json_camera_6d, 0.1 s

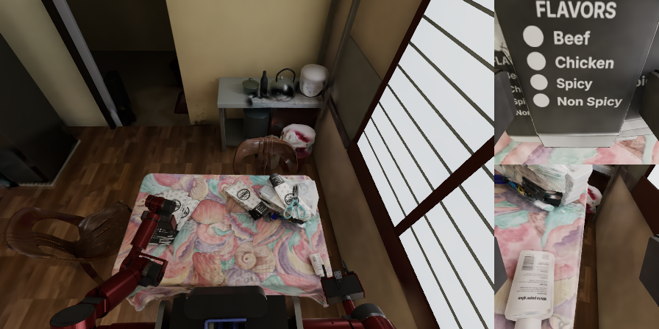R 386 457 1088, -1 -48 88, 96 -25 -13, 78. L -437 345 1280, -5 66 75, 99 12 -5, 73. Camera 1258, 2 -64 -76
{"right": {"position": [0.386, 0.457, 1.088], "rotation": [-0.284, -0.839, -0.464, 0.959, -0.253, -0.130], "gripper": 0.078}, "left": {"position": [-0.437, 0.345, 1.280], "rotation": [0.124, -0.739, 0.662, 0.991, 0.123, -0.048], "gripper": 0.073}}

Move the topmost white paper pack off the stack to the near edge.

{"right": {"position": [0.386, 0.457, 1.088], "rotation": [-0.284, -0.839, -0.464, 0.959, -0.253, -0.130], "gripper": 0.078}, "left": {"position": [-0.438, 0.345, 1.280], "rotation": [0.124, -0.739, 0.662, 0.991, 0.124, -0.048], "gripper": 0.059}}
